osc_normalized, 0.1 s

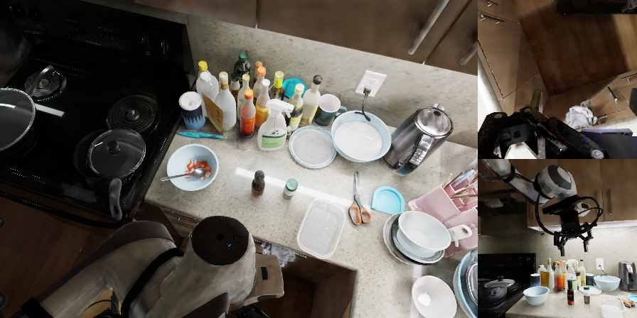R 352 -134 303, -15 -17 -97, -3 99 -17, 88. Camera 355 -148 1011, 34 29 -89, 64 -77 0

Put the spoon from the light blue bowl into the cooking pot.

[0.030, 0.077, -0.017, 0.005, -0.009, -0.013, -0.10]
